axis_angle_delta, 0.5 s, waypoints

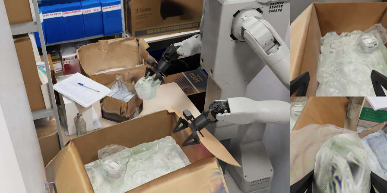R 435 -86 281, 73 26 -64, 34 -94 0, 65. L 436 405 301, 86 8 -50, 9 -100 1, 89. Camera 905 1509 1391, -22 -78 -59, -96 27 0

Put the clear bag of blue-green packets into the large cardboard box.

right position: 4.0 14.0 4.1; rotation: -0.04 0.05 1.00 30.9; gripper: 3.9
left position: 0.0 0.0 0.0; gripper: 8.9
